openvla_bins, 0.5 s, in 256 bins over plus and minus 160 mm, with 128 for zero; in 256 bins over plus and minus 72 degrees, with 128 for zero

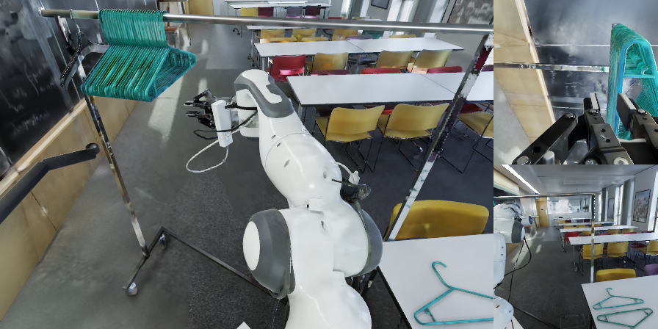R -191 -183 882, -93 -9 35, -13 -82 -55, 26. Camera 994, -1 -80 -60

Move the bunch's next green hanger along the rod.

118 121 126 131 126 129 76
